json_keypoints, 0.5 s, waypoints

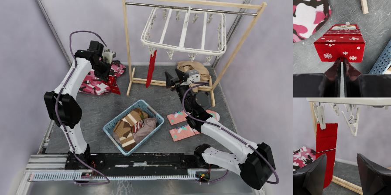R 314 -134 374, 86 33 38, 35 -94 1, 49. L 410 209 212, 43 -21 -88, -39 -92 3, 3. Camera -193 1 891, 57 -2 -82, -1 -100 2
{"right": {"points": [209.8, -173.0, 328.5, 301.5, -101.3, 373.9, 325.8, -166.1, 374.4]}, "left": {"points": [358.4, 234.8, 316.9, 405.7, 198.6, 212.1, 414.7, 219.6, 211.4]}}

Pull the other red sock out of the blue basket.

{"right": {"points": [209.8, -172.9, 328.3, 301.2, -100.6, 373.7, 326.0, -166.6, 374.2]}, "left": {"points": [355.6, 235.1, 318.2, 404.1, 200.9, 213.4, 411.9, 219.3, 212.9]}}
